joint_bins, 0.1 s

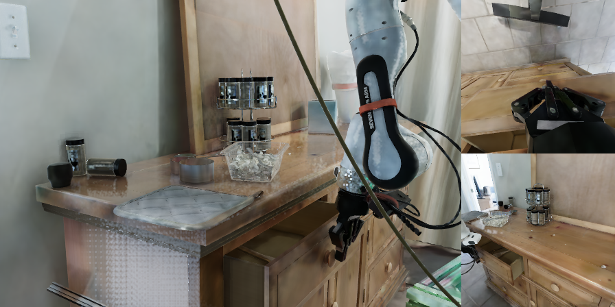R joints 8 34 2 -163 0 207 4, 332 65 116, 14 5 -99, -12 99 3, 1. Camera -231 906 547, 74 -65 -19, -66 -75 0

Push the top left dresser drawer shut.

128 133 129 133 130 135 132 0
